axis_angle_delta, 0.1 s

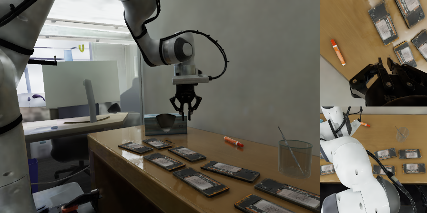R 635 165 123, 2 0 -100, -81 59 -1, 23. Camera 41 -493 272, 57 81 -11, 82 -58 -4

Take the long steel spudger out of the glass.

position: -0.1 -3.7 1.2; rotation: 0.02 0.03 -1.00 17.6; gripper: 2.4
